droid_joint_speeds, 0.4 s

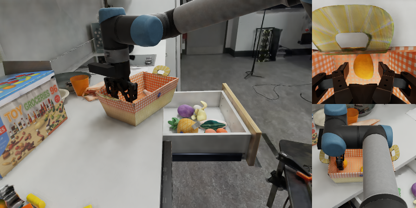R joints -196 -54 71 -107 -89 -91, 738 -63 246, 1 1 -100, 97 -25 0, 56. Camera 379 456 557, 36 -81 -45, -92 -39 -4

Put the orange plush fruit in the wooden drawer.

[0.00, 0.00, 0.01, -0.02, 0.00, 0.00, 0.82]
